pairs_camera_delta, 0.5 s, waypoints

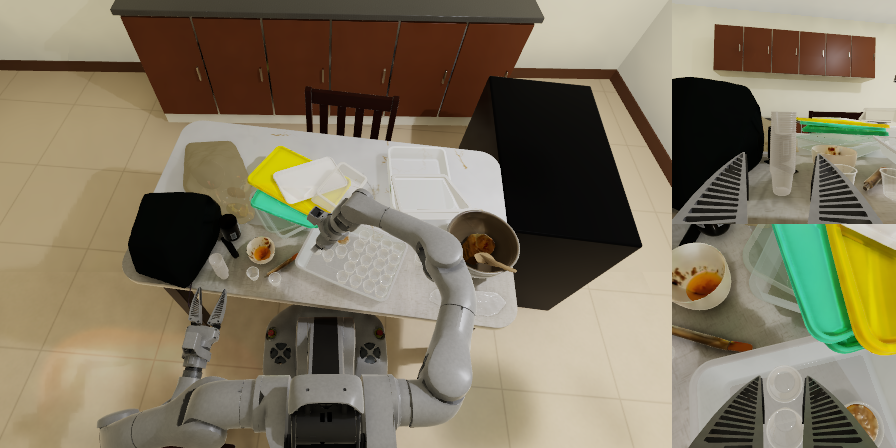R -66 77 1428, -30 32 90, 60 -67 44, 47. L -415 230 1304, 9 -89 44, 100 9 -3, 75. Camera 1322, 3 -52 -85

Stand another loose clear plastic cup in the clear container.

R: position x=+126 y=-8 z=-50 rotation rx=+0.2 ry=+5.0 rz=+7.8 grip=+7 | L: position x=+0 y=+0 z=+0 rotation rx=-0.1 ry=+0.0 rz=+0.0 grip=+1
